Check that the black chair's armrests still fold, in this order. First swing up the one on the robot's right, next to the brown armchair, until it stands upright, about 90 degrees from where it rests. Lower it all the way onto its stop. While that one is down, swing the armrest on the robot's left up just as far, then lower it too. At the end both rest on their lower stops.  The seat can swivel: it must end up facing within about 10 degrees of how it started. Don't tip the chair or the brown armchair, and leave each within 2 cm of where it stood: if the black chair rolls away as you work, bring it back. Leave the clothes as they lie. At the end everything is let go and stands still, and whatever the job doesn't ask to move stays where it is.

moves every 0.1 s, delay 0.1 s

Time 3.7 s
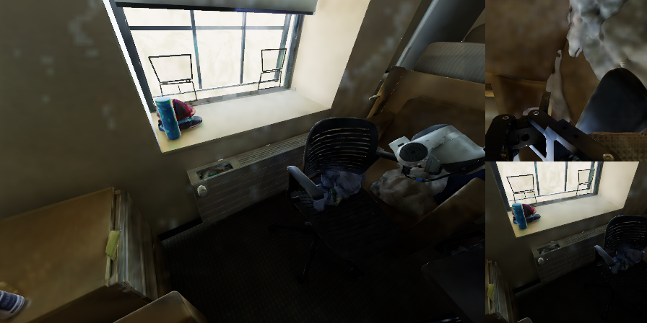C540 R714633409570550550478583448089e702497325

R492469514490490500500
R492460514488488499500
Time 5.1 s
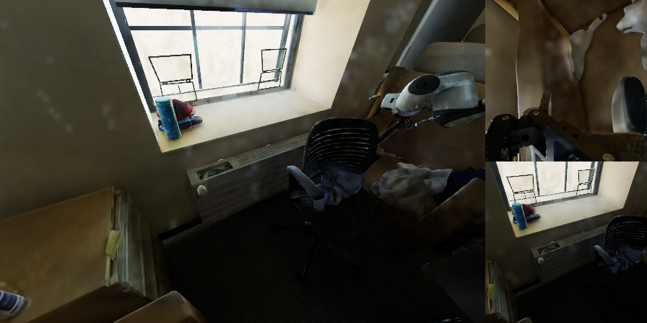C540 R699597447552564557527551418089e709490322

R479517560486484500500
R482521554487486501500
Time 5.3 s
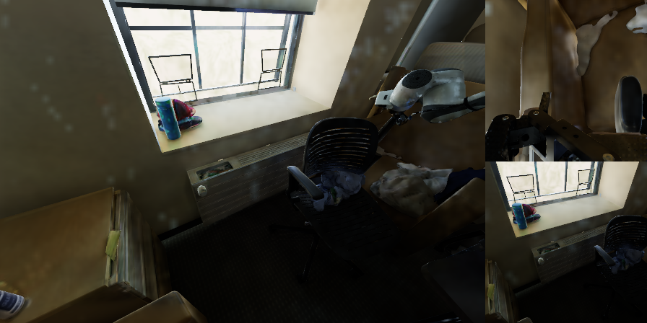C540 R696597455549566557536544418089e709496326

R486523546489489502500
R488522540490490502500
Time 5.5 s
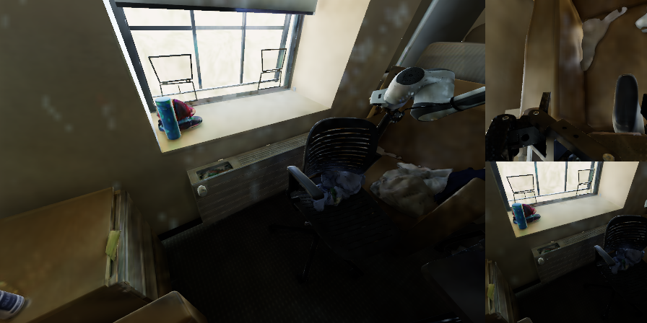C540 R694599461547568556543539418089e709502329

R492517528493494502500
R495512518495497503500
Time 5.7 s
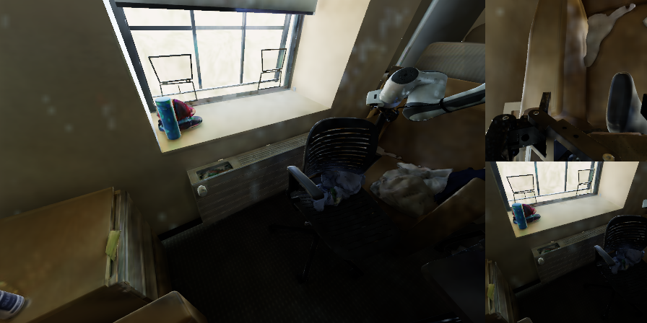C540 R692601466545570556547535419089e708508332

R498508510496499504500
R499505506496499504500
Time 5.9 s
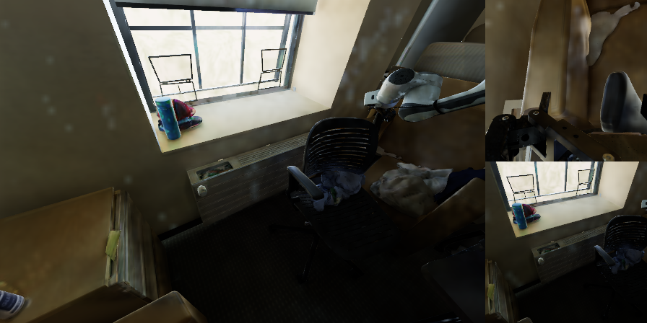C540 R692603469544570556548534419089e708512333

R499503504496499503500
R499503503497499503500
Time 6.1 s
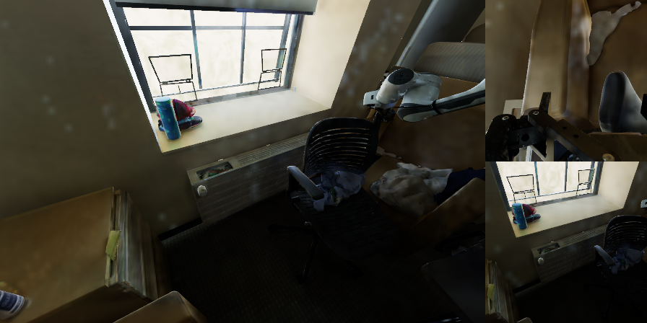C540 R692603469544571556548534419089e708513333

R500503503497499503500
R500502503
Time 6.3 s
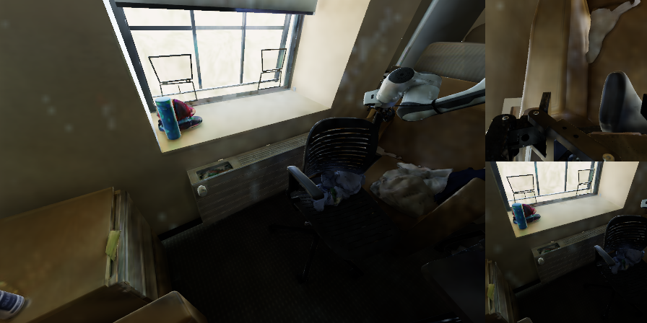C540 R692603469543572555548534419089e708513334

R500502502
hold
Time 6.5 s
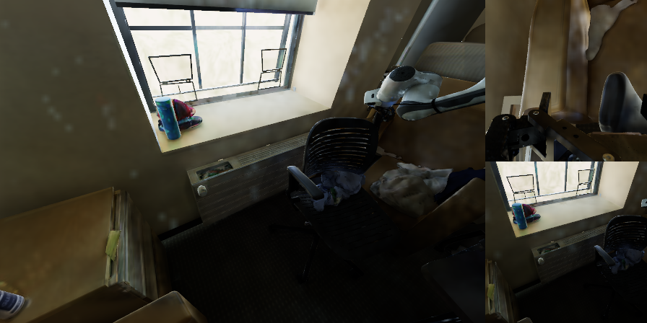C540 R692603470541573554547533418089e709514334

hold
hold
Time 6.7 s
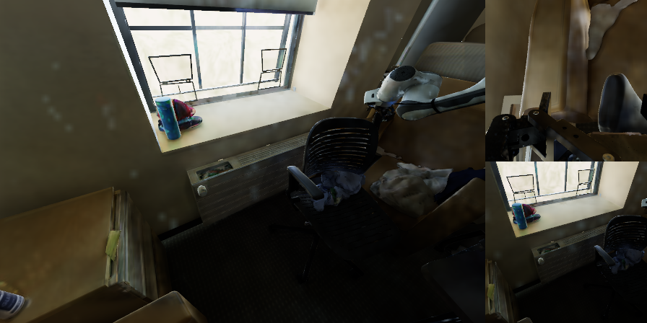C540 R692604470541573554547533418089e709514334

hold
hold
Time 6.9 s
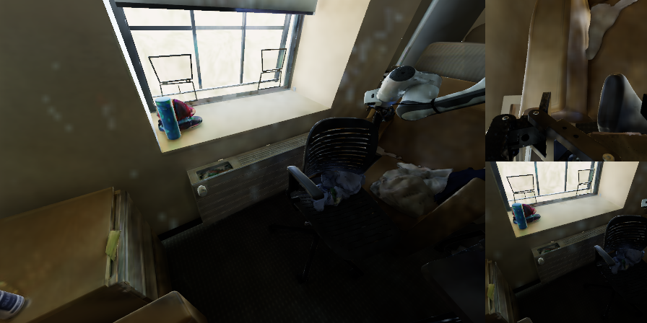C540 R692604470541574554547533418089e709514334

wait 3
R505503489
R511508479
R515510473
R520508468
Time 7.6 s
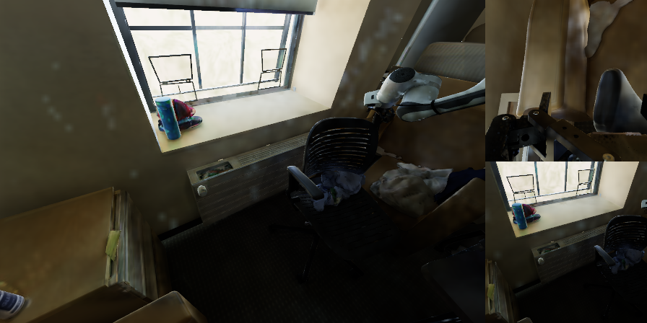C540 R692606469540574553548533418089e710514334

R521499465504503499500
R520491462506505500500
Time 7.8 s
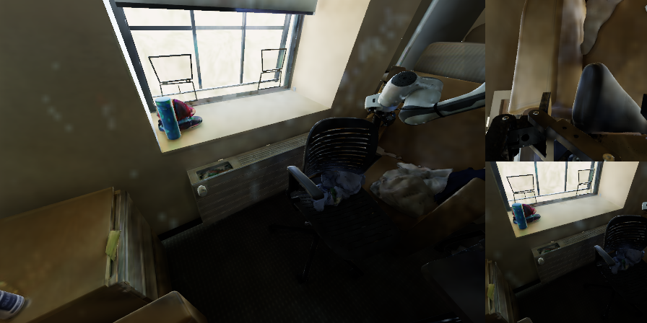C540 R693609466540575553548532418089e711512334

R519486454508508501500
R520484446509511501500
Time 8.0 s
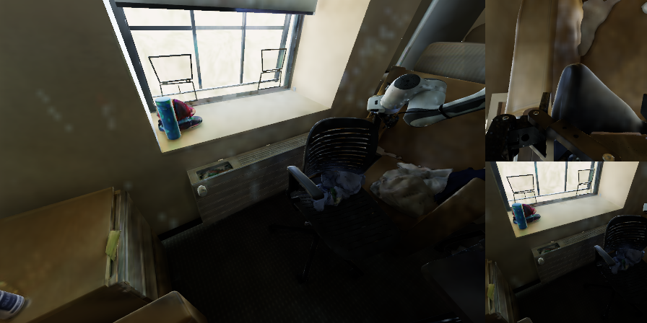C540 R695609463540574554546535418089e712509332

R524487434511514502500
R526491425512516502500
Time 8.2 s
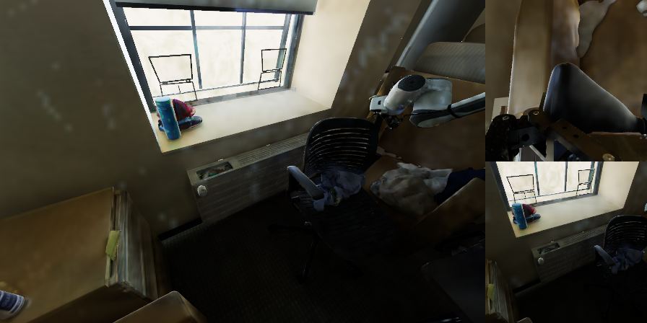C540 R696608458542572555541540418089e712503330

R528499415514518503500
R530506408514520504500
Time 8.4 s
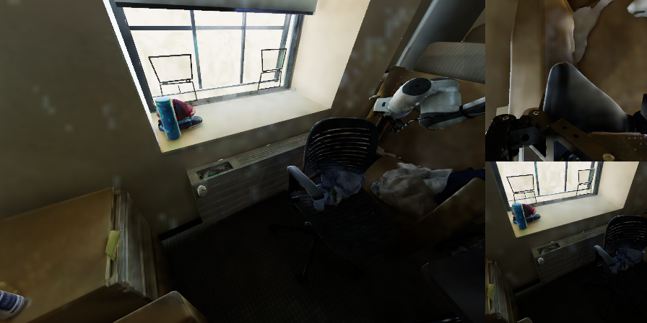C540 R697607451545569557533546418089e711497327

R530517406515522505500
R531523407516523504500
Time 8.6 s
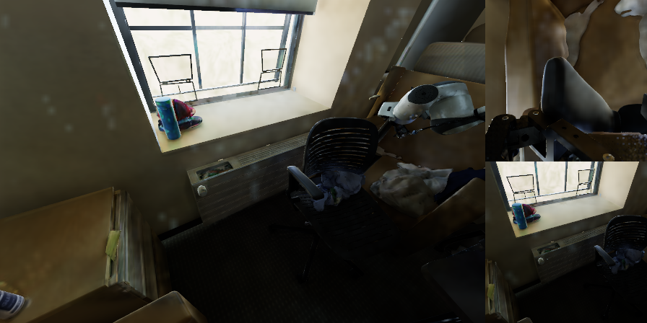C540 R699608441548566557524553419090e709491323

R531533414516524504500
R529539422517523504500
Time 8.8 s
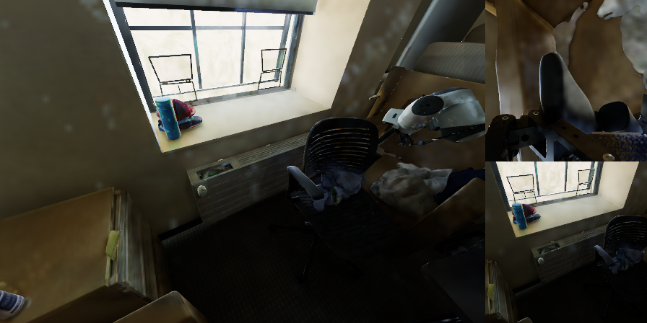C540 R701613429553564556512559421090e708488320

R526541436518522504500
R524543447518521504500
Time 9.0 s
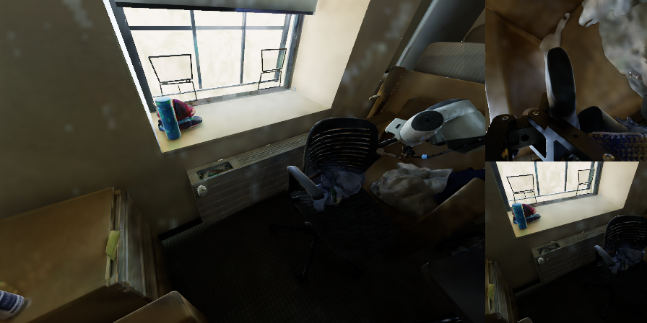C540 R704620418558562554501565424090e705488320

R522542461517518504500
R520541472516516503500
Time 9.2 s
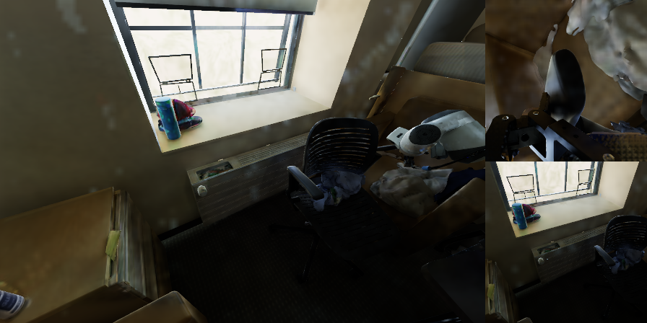C540 R706627410562559552491571430090e703490321

R518535481514513502500
R516529488513511502500
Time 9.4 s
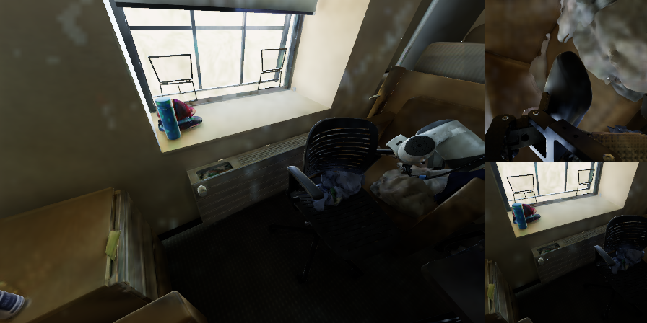C540 R708634405565558550484574435090e701494323

R512521496511508501500
R511515500509506500500
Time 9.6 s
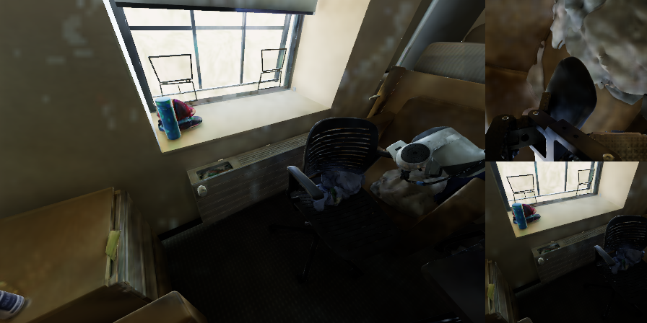C540 R709639403567557548479576439090e700498325

R509507502508503499500
R508502503506502499500
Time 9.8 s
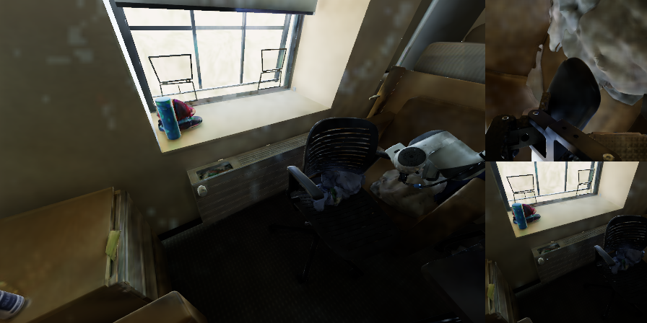C540 R709641402568556548477578442090e700500326

R508501501505501499500
R508501501504500499500
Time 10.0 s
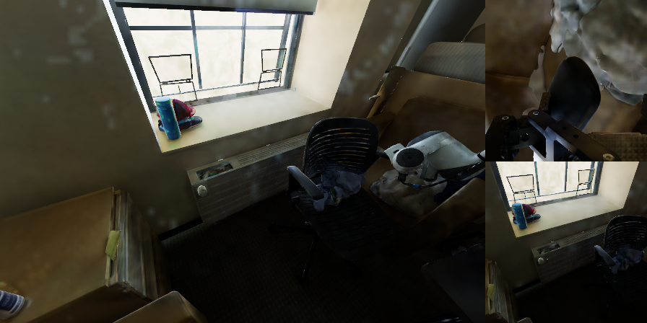C540 R709642403568555548477579443090e699500326

R508501500504500499500
R508501500504500499500
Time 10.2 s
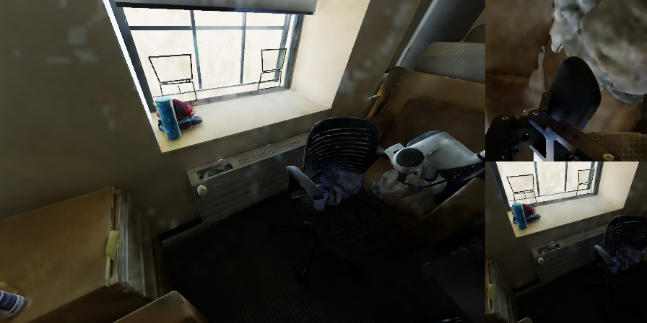C540 R709642403568555548477579443090e699501326

R507501500504500500500
R507501500503500500500
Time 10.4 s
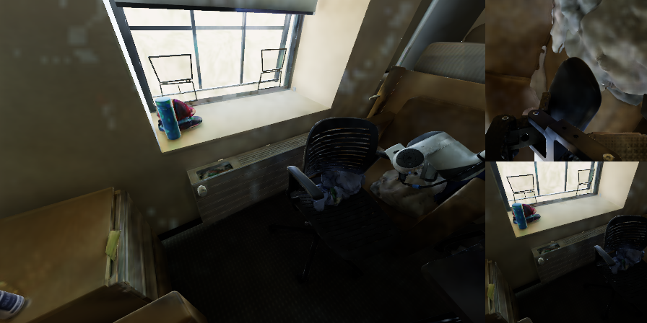C540 R710642403569554548477579444090e699501326

R506500499
R504500498
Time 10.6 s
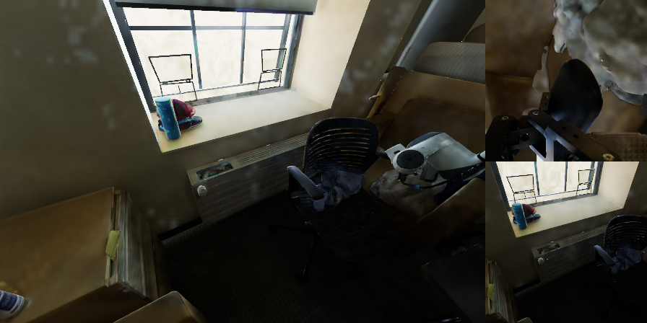C540 R711642404569553549477580445090e699501326

R502500497
R501500497
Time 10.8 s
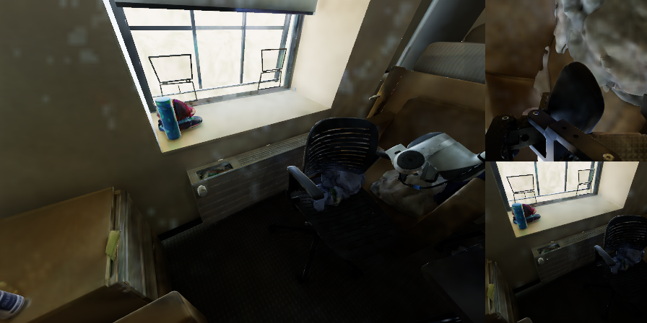C540 R711642404569553550477581446090e699501326

R500500497
R499500497
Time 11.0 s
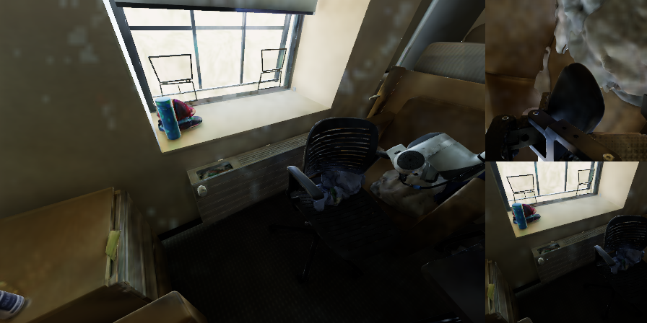C540 R712642404569553550477581446090e699501326

R499499497
R499499497
R499499497
R499499497
R499499497
R499499497
R500505496
R501511495
R502513494
R502514494
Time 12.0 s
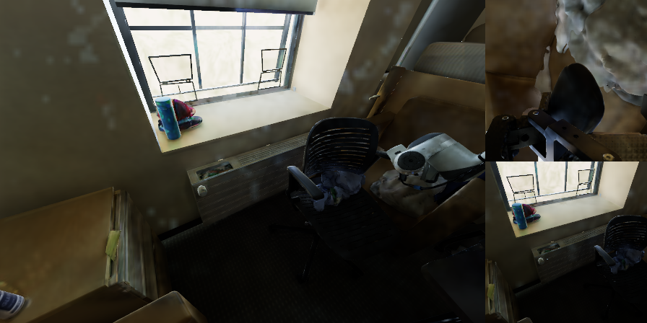C540 R712642404569552550477581446090e698501326

R500500498
R499485502
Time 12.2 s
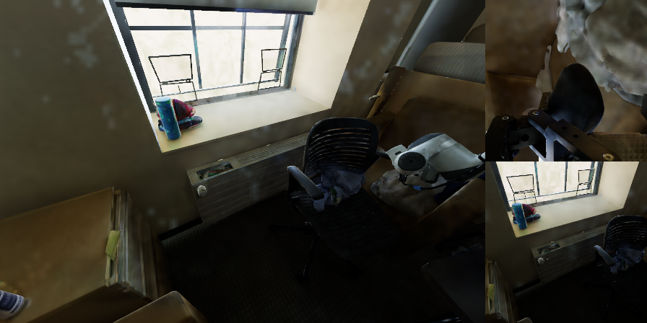C540 R712642404568552551478582447090e698501326

R485480492499499501500
R471475482499498501500
R447470468499492503500
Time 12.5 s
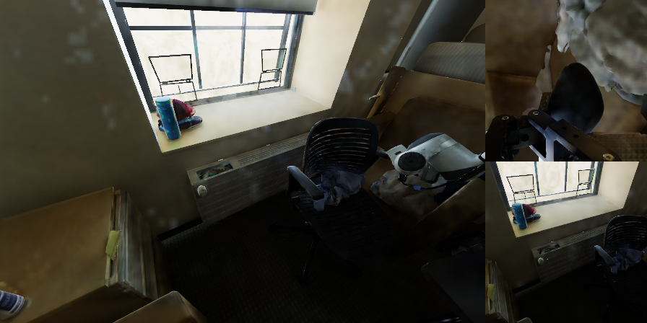C540 R711642403568552551478581446090e698501326

R430466456500487504500
R420465449502484504500
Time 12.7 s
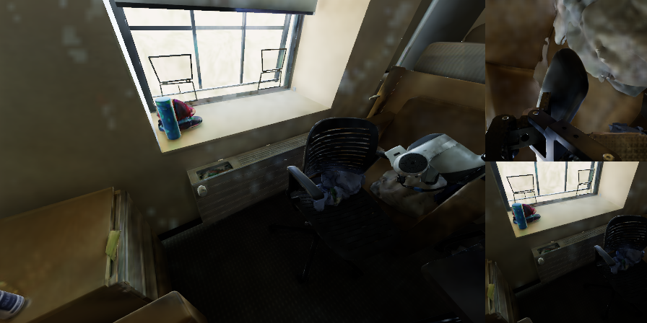C540 R703640399565554554479581445090e696498324

R418466448503481504500
R419468451504480504500
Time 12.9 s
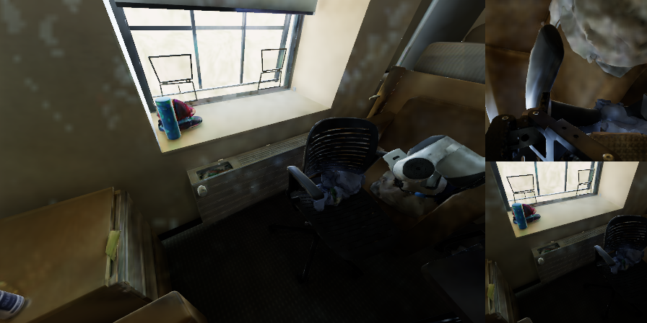C540 R689638391558556559481580443090e692494320

R421471454504480504500
R421474458504480504500
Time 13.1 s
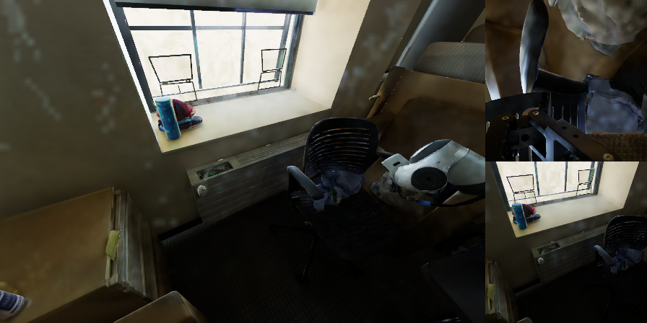C540 R676636383550557565485580441090e687491315

R420476460504480504500
R418478462505480504500
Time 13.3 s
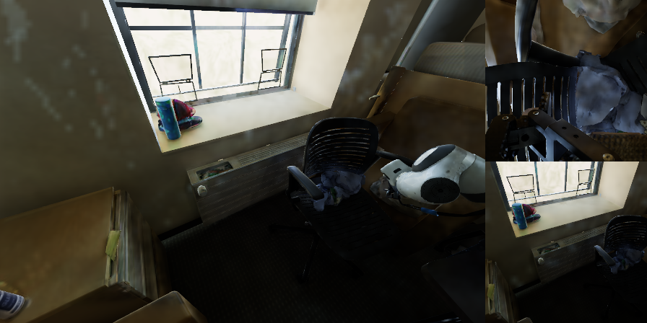C540 R663635375541558570489580440090e684489311

R417479463505480505500
R415481464505480505500
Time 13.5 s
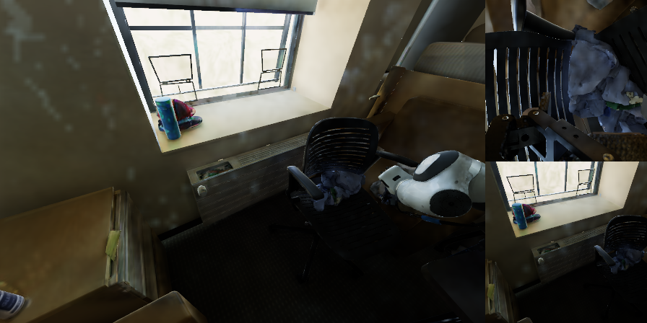C540 R650635369532559575493580440090e680488308

R414483465505480505500
R412485468505481505500
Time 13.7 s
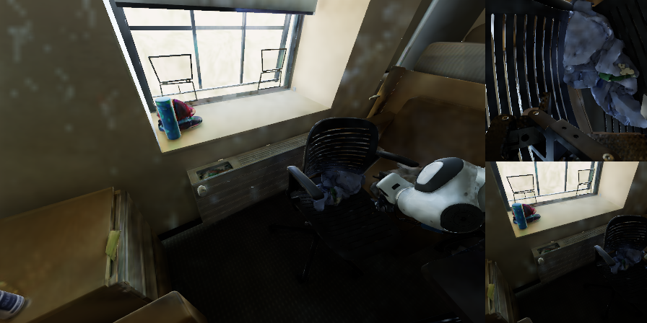C540 R638634362521559578498580440090e677488305

R408489471505481505500
R404494475505481506500
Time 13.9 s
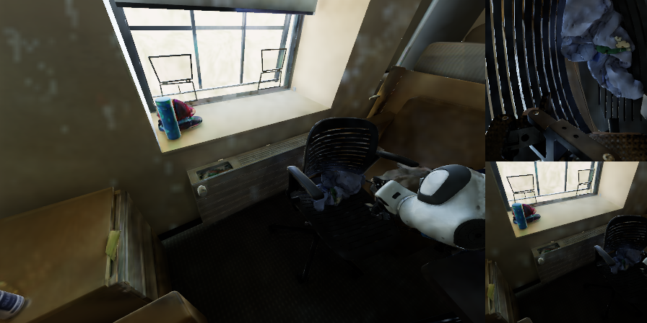C540 R625632355511558581502581441090e673488302

R402500478505481506500
R409506487504484505500
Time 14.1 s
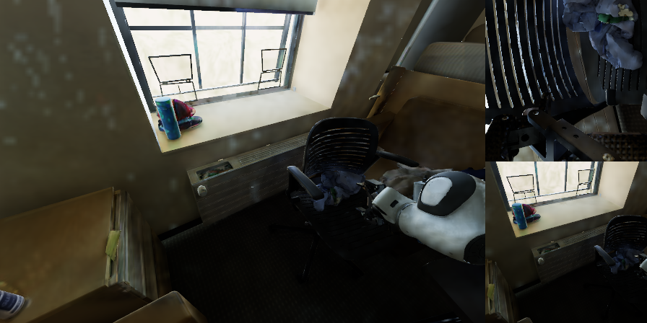C540 R612631350500557582506582443090e670490299

R416509496504486504500
R435510509503489503500
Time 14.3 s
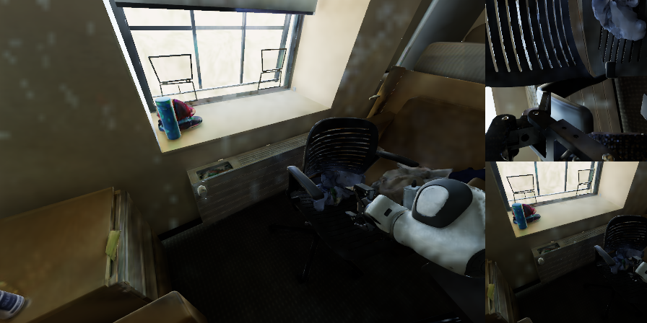C540 R599632346490555583508583445090e666493298

R451510519502492501500
R469506520502495500500
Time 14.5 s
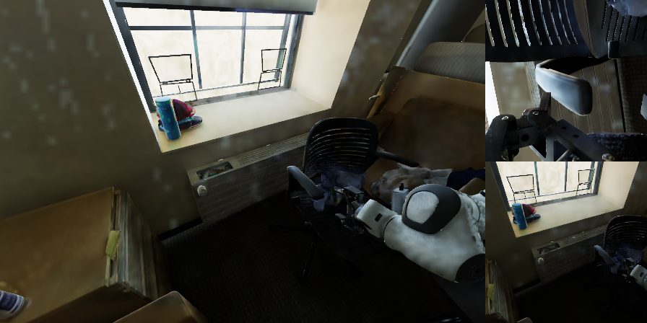C540 R591634345484554583509584447090e663497299

R480501517501497499500
R485497513
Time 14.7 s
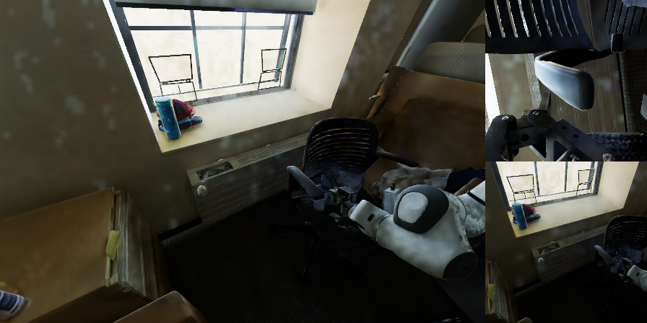C540 R588636347482553583510585448090e662500300

R487494510
R488493509
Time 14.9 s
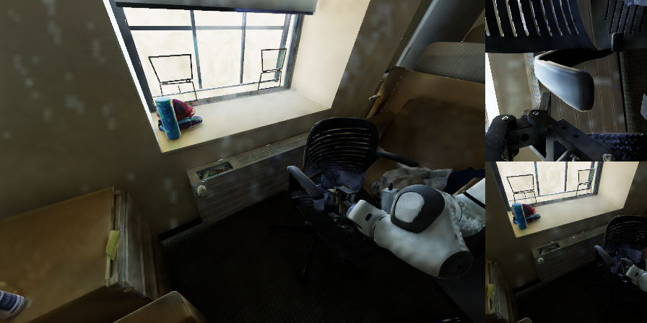C540 R587637348482553583510585448090e662501300

R488494509
R491495507
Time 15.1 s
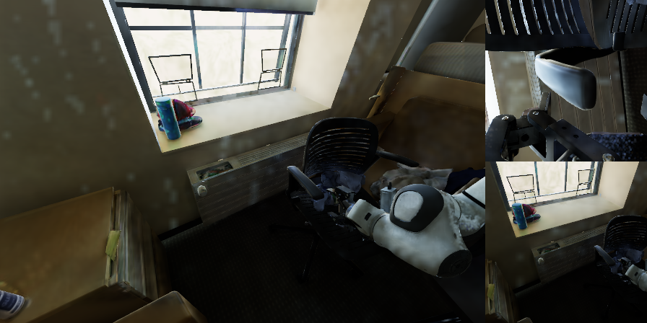C540 R586636349482553583511585448090e662501300

R495498505
R498500502
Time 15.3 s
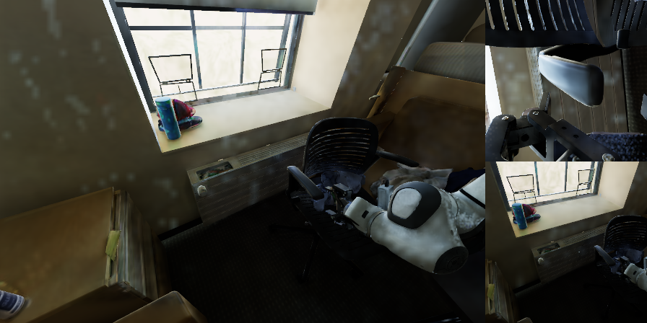C540 R585635350481553583511585449090e662501300

hold
R500502498
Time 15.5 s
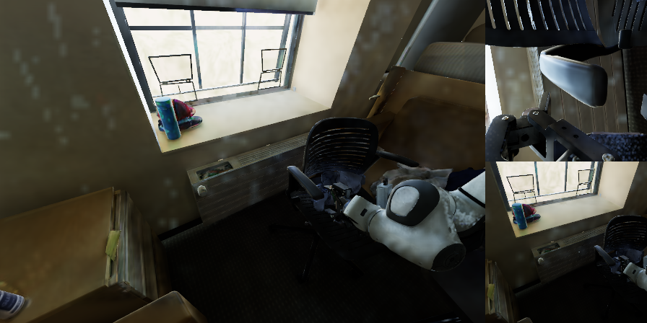C540 R584634351481553583512585449090e662501301

R500501498
hold
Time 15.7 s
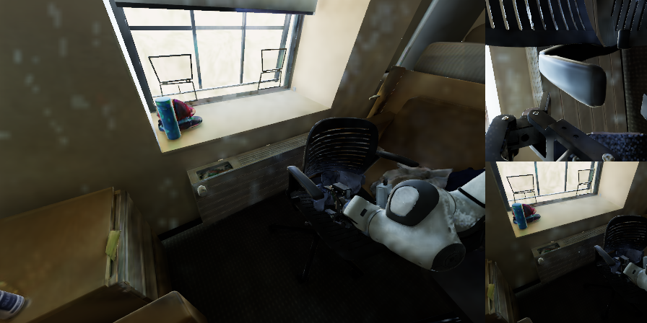C540 R584635350481553583512585448090e662501301

hold
hold
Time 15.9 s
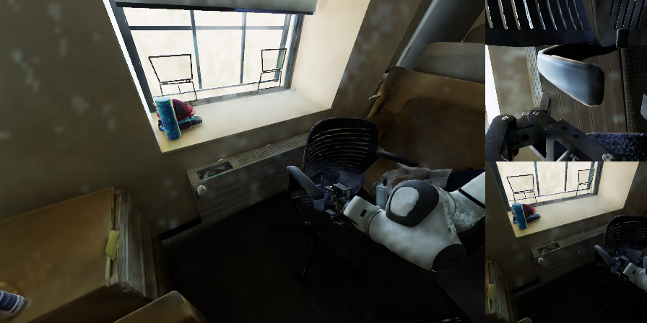C540 R584635350481553583512585448090e662501301

hold
R495508511
R490517522500499500500
R488525534
